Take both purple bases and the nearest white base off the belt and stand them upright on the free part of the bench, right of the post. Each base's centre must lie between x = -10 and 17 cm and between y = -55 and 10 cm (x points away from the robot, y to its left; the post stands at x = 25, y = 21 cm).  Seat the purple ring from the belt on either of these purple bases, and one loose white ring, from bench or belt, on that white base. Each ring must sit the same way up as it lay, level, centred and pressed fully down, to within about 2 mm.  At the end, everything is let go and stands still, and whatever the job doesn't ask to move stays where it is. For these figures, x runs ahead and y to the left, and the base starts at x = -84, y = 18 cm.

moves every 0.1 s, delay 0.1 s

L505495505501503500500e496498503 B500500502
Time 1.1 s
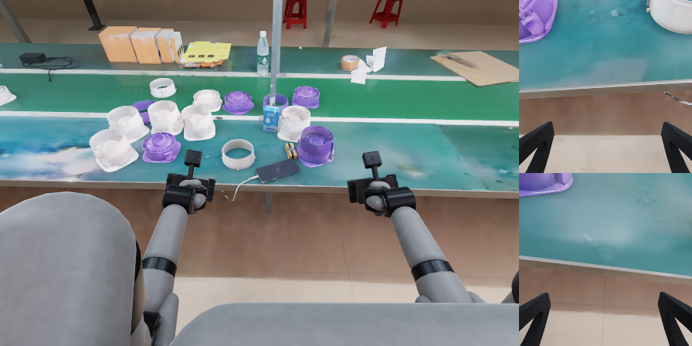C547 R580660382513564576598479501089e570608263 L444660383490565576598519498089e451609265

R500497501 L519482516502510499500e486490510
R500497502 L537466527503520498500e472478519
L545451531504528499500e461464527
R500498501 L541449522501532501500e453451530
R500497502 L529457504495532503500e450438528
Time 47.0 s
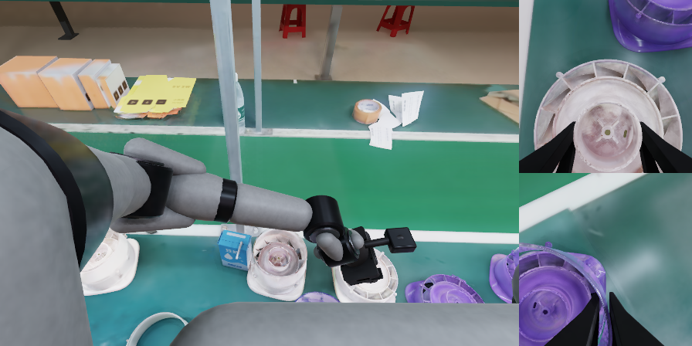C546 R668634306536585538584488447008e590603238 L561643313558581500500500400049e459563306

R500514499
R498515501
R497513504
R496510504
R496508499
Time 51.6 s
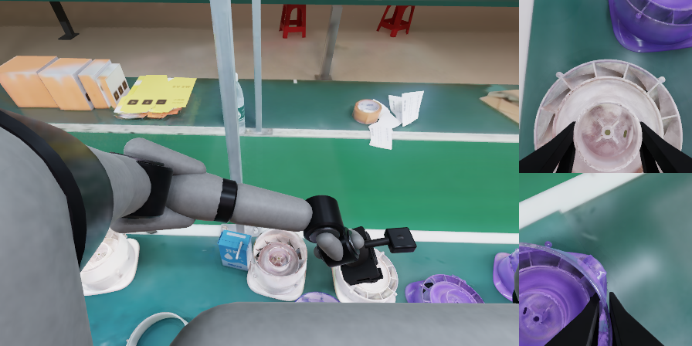C546 R671639306538584540584488447008e588604240 L561643313558581500500500400049e459563306

R497510498
R500500500500500500493
R500500500
hold
R498503500
R498503500
R498503500
R498503501
R499502501
hold
R500501500500500500521 L500501500500500500522
R499501500500500500521 L500501500500500500522
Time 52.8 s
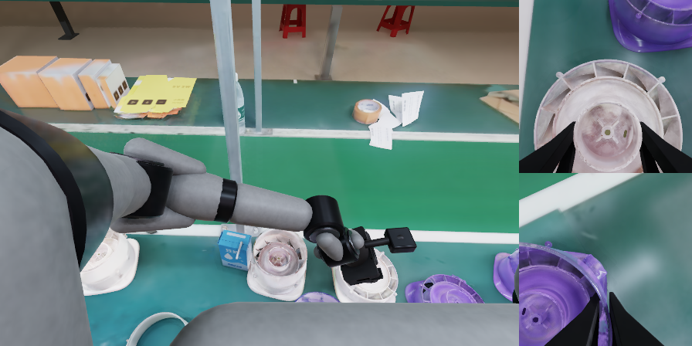C546 R671639306538584540584488446010e588605240 L561643313558581500500500400050e459563306

R500501500500500500517 L500501500500500500519
hold
hold
hold
hold
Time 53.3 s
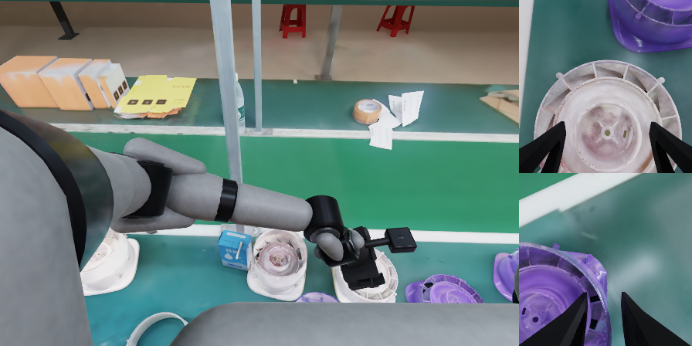C546 R671639306538584540584488446028e588604240 L561643313558581500500500400069e459562306

R500486500 L497488500
R499472500 L495475499501500501500
R500457501500500499509 L481464498
R501451502501499499509 L465464500502498502500
R500461502501499500509 L446471499503496504500
R499473501500499500505 L437475497504496504500
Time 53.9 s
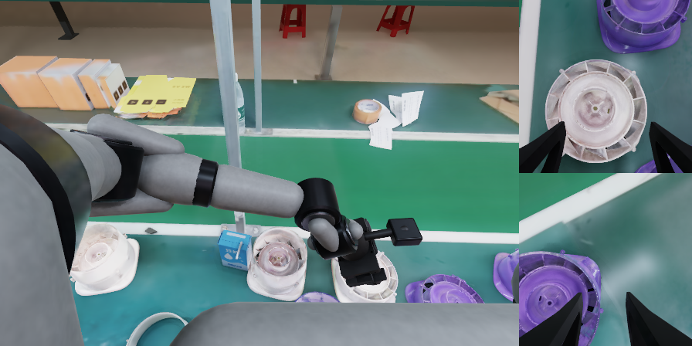C546 R672623305539584539583487445036e594600238 L554629309558581499498501400069e450553304

R497489501 L430483494503497504492e445463468
R497498501 L429487495503496504492e447461460
L428493493502496504491
L429494491502497503500
L429496493503497503493
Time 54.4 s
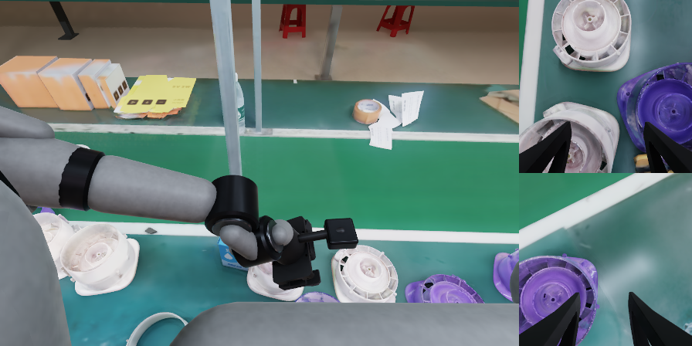C546 R672618306539584539583486446039e597598237 L525622305553584504501504400060e428536291

L429498493503496504495
L430501492503496504493
L431501492503497503500
L430505491503496503494
L427507493504495504500
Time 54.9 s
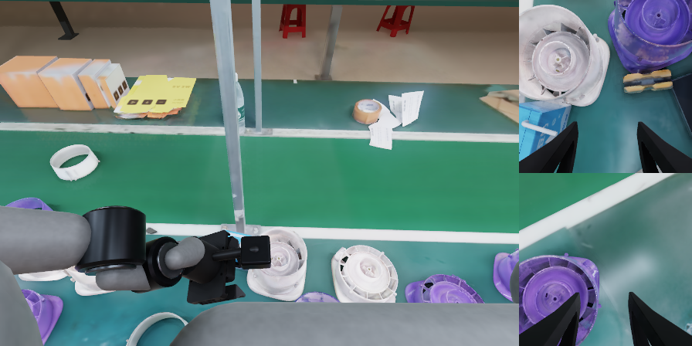C546 R671618306538584539583487446039e597598237 L488622298549587509503509400048e416517258

L432510491503496503494
L436511492503497503500
L450514492502497503500
L464516493501498502500
L483517496
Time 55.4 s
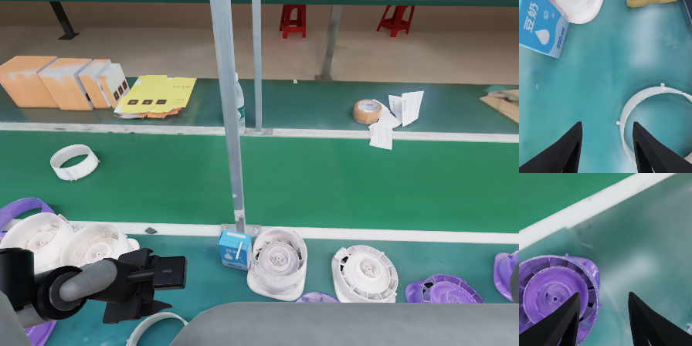C546 R671618306538584539583487446039e597598237 L457627295544589515507513401041e416512241

L493518498501498501500
L502511500
L501504500
L498501501
L498501501
